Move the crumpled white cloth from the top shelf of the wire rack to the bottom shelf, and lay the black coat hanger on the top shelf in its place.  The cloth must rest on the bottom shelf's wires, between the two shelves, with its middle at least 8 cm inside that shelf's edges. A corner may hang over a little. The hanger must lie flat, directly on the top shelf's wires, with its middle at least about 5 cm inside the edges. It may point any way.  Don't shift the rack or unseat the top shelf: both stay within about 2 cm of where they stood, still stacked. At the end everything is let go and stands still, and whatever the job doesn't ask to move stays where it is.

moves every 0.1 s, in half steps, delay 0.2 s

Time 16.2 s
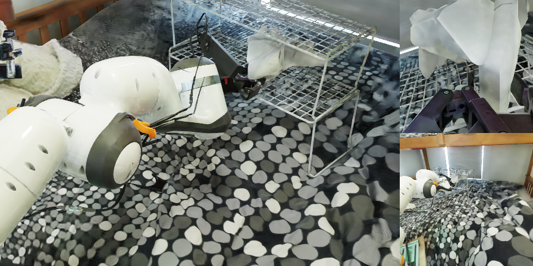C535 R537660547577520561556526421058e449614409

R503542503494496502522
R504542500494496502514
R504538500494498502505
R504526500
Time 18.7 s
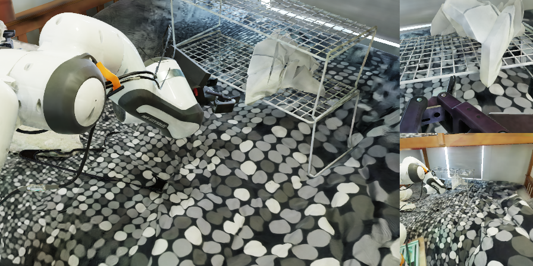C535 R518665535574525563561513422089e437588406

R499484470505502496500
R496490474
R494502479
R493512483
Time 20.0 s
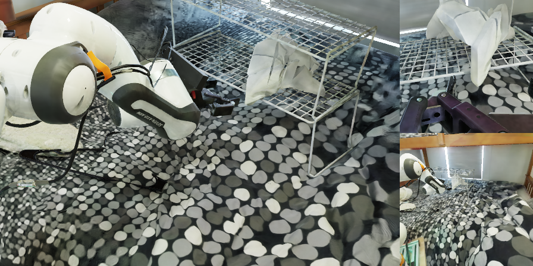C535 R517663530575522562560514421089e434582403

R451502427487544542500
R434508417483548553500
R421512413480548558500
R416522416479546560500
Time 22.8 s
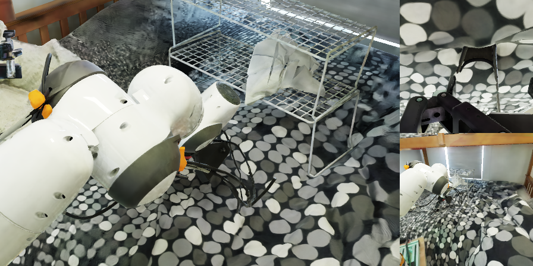C535 R466705496447583520458495409089e467593384

R516494517510502503500
R507500508
hold
hold
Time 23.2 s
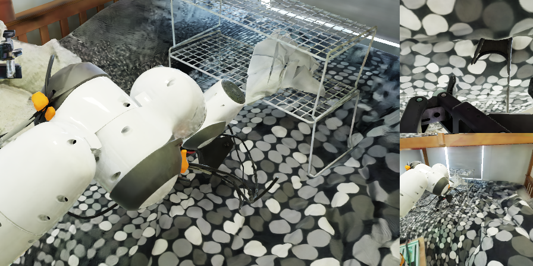C535 R469703500446581525457500409089e468594384

R496500500
hold
hold
hold
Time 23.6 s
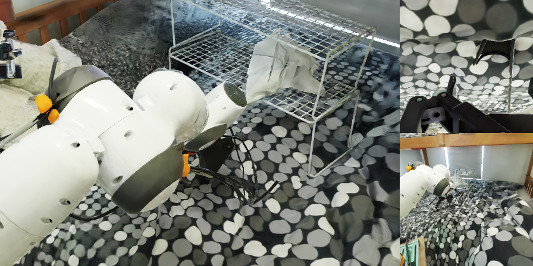C535 R468704500446580526457500409089e468595384

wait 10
R498506496
R497512497
R497514497
R497518497498498501500
R497522499
R498522501
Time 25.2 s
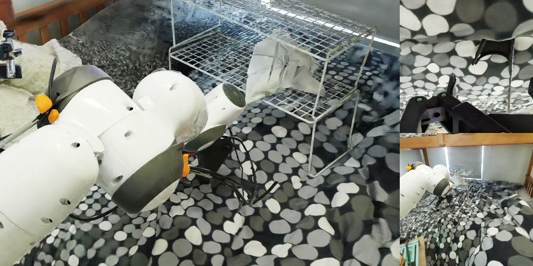C535 R467704500446580525458500409089e468595384

R496526502
R497528503
R497526503
R498528505501498502500
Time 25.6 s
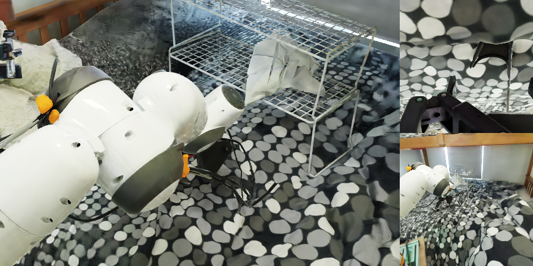C535 R467706499445580524458499409089e468596385

R498530505
R500528506
R503530507
R503530507
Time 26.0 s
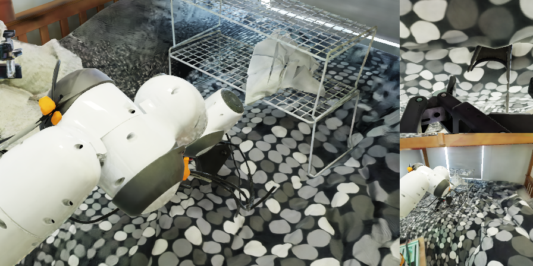C535 R466708499444580524458498409089e468597385

R504528509503496501500
R506530508
R506532510
R509530511
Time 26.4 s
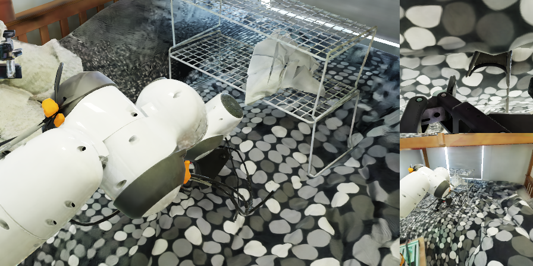C535 R465711499444579524458497409089e469598385

R509530511
R510532513
R510530513
R510530513
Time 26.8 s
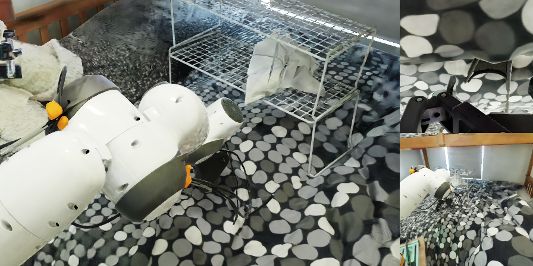C535 R465713498443579524458497409089e469600386

R509532511
R509530511
R509532511
R509532511
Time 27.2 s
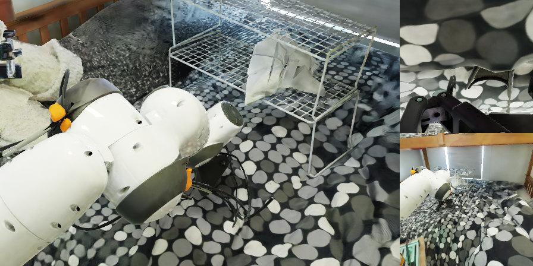C535 R465715498443579524458497409089e470602386

R510530513
R509534511
R509538511
R509542511
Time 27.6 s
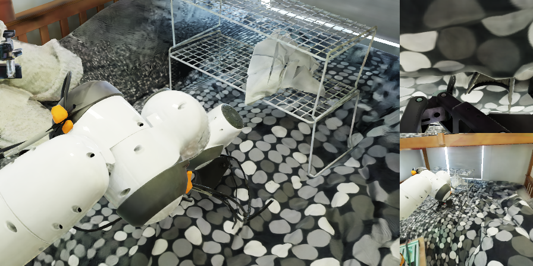C535 R465717498443579524458498409089e470602386

R509548511
R500500500500500500500
hold
hold
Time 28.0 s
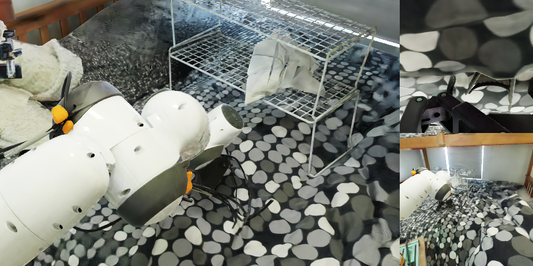C535 R465717498443579524459498409089e470603386

hold
R500500500500500500460
R500500500500500500460
R499502498498500501460
R496508495498500501460
R495512493498500501460
